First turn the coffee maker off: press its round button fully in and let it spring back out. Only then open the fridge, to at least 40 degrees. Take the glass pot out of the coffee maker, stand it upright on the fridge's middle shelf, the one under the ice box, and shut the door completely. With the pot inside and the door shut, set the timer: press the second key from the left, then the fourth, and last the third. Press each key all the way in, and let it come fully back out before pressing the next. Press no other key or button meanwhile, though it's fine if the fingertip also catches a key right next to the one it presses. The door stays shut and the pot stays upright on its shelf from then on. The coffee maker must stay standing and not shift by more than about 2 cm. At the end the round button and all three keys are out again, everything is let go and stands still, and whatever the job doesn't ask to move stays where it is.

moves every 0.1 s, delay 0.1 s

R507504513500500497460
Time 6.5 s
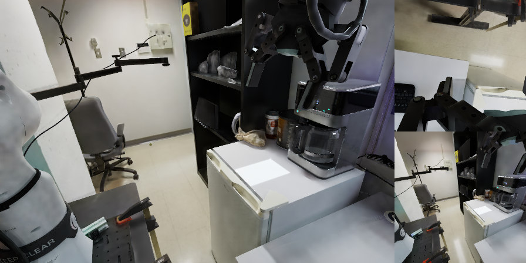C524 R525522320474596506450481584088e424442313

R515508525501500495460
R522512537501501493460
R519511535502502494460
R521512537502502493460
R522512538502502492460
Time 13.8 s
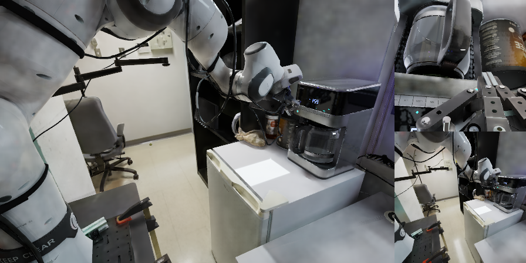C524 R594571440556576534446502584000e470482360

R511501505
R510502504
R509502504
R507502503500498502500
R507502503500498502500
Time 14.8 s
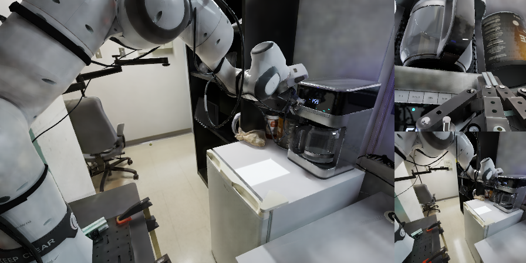C524 R598572442555576534447501585000e473486361

R504501500
R504501500
R504500500
R504500500
R504500500
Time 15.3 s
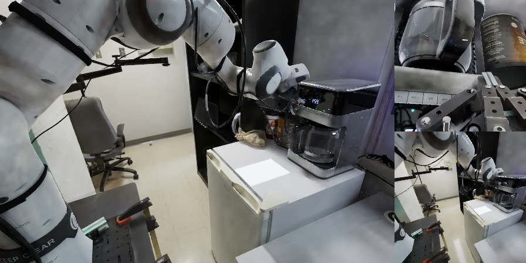C524 R598572442553577535445500584000e474486360

R504500500
R504500500
R504500500
R504500500
R490500495
R476500490
R475500490
R461500489501505503500
R449497489501510506500
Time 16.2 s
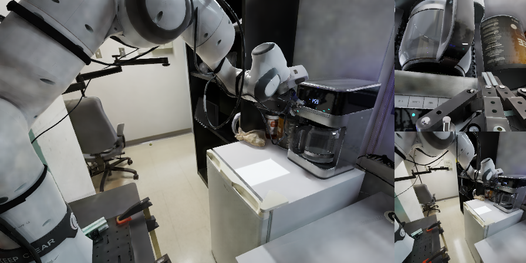C524 R597573441554577535445500583000e473485360

R441495489501514508500
R435497491503518511533
R434501490505521513533
R448502487504518511531
R451507486505519512522
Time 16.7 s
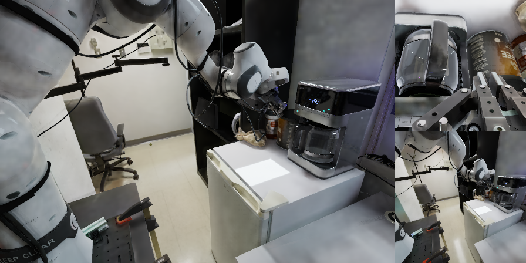C524 R581574444551580530458494590015e463478365

R452511487506521513514
R449516490507524514505
R447517494507525515500
R446518496507526515500
R447518497507527514500
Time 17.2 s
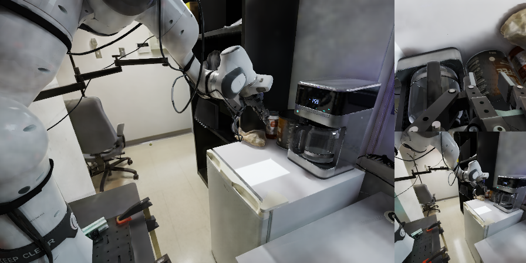C524 R567581446546585524481482597033e454475370

R450519497507528514500
R452520497507528513500
R454522498507528513500
R457524498506528512500
R458525499506528511500
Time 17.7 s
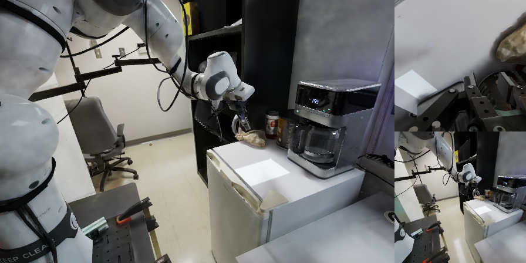C524 R550589450538590519514474596033e446476375

R459526500506529511500
R460526501506529511500
R461526501505529511500
R463526501505529510500
R464525503505530510500
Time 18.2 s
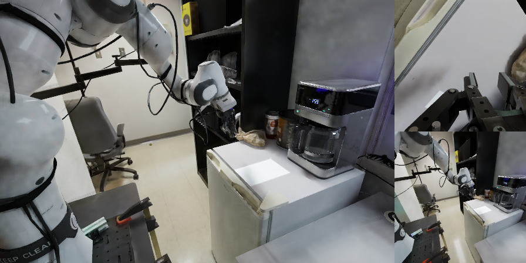C524 R535600455531594515545472584033e440479381

R466526504505530509500
R467526505505530509500
R468528506504530509500
R469529506504530509500
R479520503503524506500
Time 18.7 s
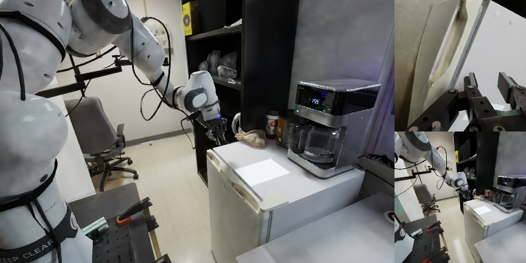C524 R521611459523596512573474564033e435485386

R484520501502521505500
R488519500502520504500
R490519499502519504500
R493513498501515503500
R496512497501512502500
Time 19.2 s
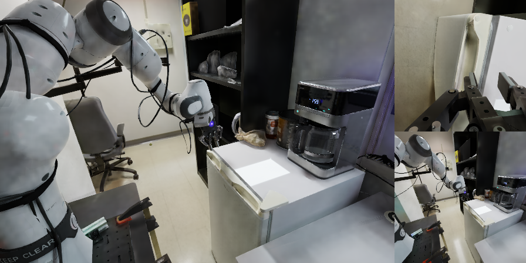C524 R514621462520597510586478547033e432491390

R498510497500510502500
R500509496500509502500
R500508496500508501500
R501507496501507501500
R501506495501507501500
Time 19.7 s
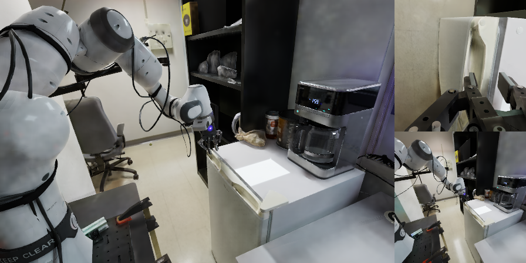C524 R513626463519598508588479542033e432496392

R501506496501507501500
R501505496501507501500
R501502496501506501500
R501500496501506501500
R501497496501506501500
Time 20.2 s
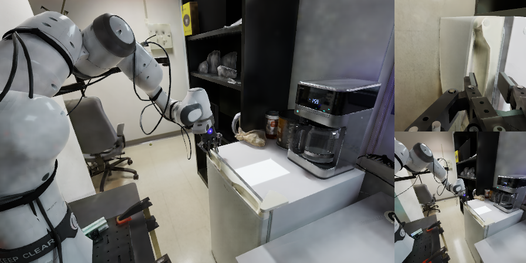C524 R513630462519598507589479540033e432499393

R501496496501506501500
R501495495501505501500
R501495495501505501500
R501495495501504501500
R500495495500503501500
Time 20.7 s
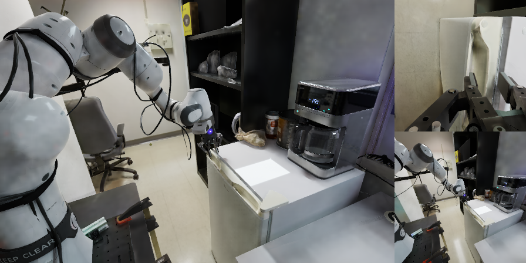C524 R513630463519598508590479537033e432499393

R498496495
R497496496
R496497498
R496497498
R497497498
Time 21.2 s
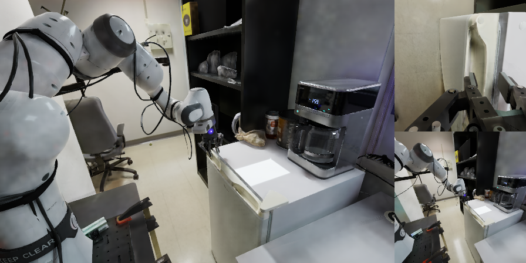C524 R514629462519598507591480535033e432499393

R497498498
R498499498
hold
hold
hold
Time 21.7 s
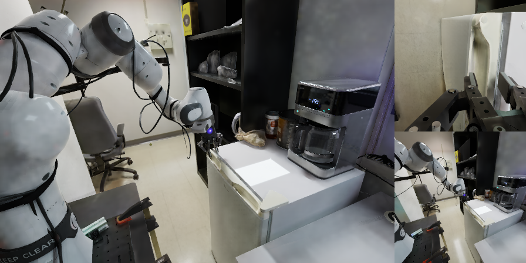C524 R513629461518598507591480535033e432498392

R502500501
R502500501
R502500501
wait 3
R502503502
R503506503
R505509503
R506511504
R506511504
R506511504
R506509505
R506508505
R506507505
